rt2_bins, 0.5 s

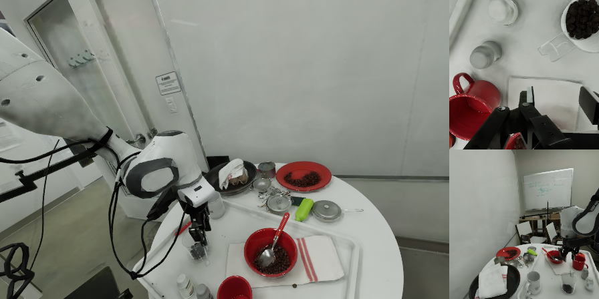R 459 -18 150, -4 -3 -100, 75 66 -5, 50. Camera 295 -426 597, 57 72 -39, 69 -68 -24

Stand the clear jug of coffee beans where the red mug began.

0 145 211 129 124 132 119 132
